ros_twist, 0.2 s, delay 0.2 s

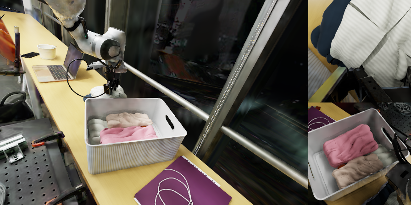R 625 290 106, 0 0 -100, 75 66 -1, 49. Camera 292 -411 548, 60 63 -49, 78 -58 21

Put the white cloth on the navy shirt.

twist: {linear: {x: 0.000, y: 0.001, z: 0.002}, angular: {x: 0.00, y: 0.00, z: 0.00}}
gripper: {position: 0.010}
